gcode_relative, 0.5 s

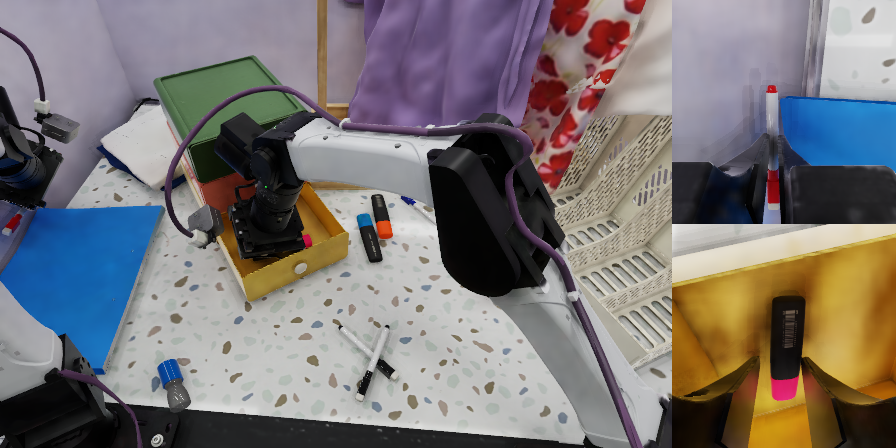R 307 129 29, 6 30 -95, 89 42 20, 39. L 345 572 60, 50 45 -74, 4 -87 -50, 8. Camera -111 8 568, 66 4 -75, 8 -100 2

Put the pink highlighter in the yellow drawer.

T1 G91 G1 X-1.8 Y-34.1 Z73.6 A8.3 B-0.2 C-18.3 S39.2
T2 G91 G1 X0.0 Y0.0 Z0.0 A0.0 B0.0 C0.0 S0.0
